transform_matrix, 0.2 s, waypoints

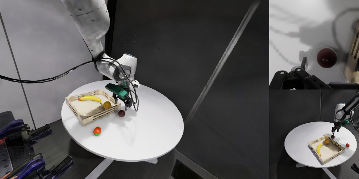R 646 -75 102, 0 1 -100, -3 100 1, 88. Camera 196 -428 532, 77 47 -44, 59 -78 20
matrix: -0.999 -0.032 0.000 0.646 -0.032 0.999 0.013 -0.075 0.000 0.013 -1.000 0.102; gripper: 0.088

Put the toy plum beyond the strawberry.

matrix: -1.000 -0.016 -0.002 0.651 -0.016 1.000 0.000 -0.076 0.002 0.000 -1.000 0.094
